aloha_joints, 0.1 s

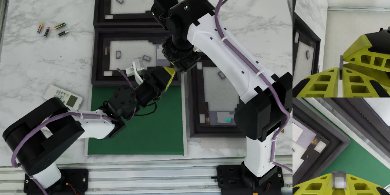R joints 35 118 116 -89 0 85, 317 -87 158, -2 -1 -100, -78 -63 2, 15. L joints -50 108 36 69 0 -90, 302 -67 148, 63 -77 -4, 3 -3 100, 3. Camera -1 -2 856, 30 2 -95, -2 -100 -3
[-0.867, 1.879, 0.631, 1.208, 0.003, -1.568, 0.03, 0.620, 2.051, 2.022, -1.562, -0.003, 1.480, 0.16]

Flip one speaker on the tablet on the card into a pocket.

[-0.866, 1.873, 0.631, 1.210, 0.007, -1.556, 0.00, 0.621, 2.038, 2.016, -1.552, -0.004, 1.482, 0.10]
